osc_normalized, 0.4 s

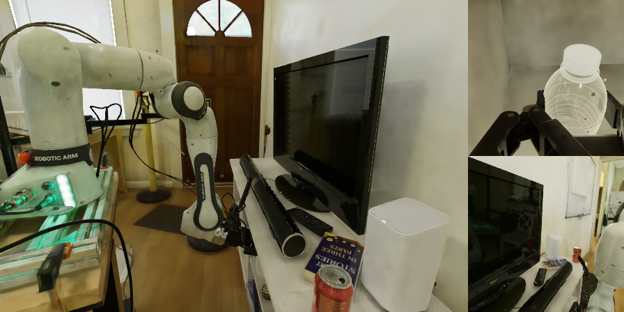R 591 -2 -156, 88 -30 -37, -32 -95 0, 60. Camera 167 -666 433, 39 88 -27, 92 -40 0

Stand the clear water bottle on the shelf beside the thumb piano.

[0.004, -0.002, 0.001, 0.000, 0.000, 0.000, 0.55]
